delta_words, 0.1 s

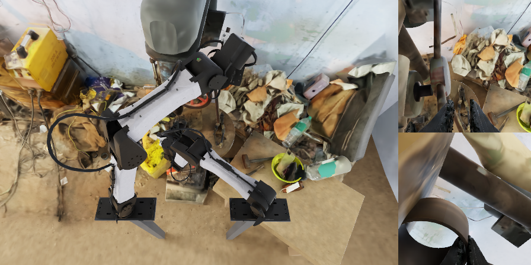R -112 961 617, 12 1 99, -50 -86 7, 6. L 94 511 540, 22 58 79, 96 1 -28, 16. Camera 1338, 0 86 51, 100 0 0

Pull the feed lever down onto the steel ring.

R open 14 L right 0 close 1
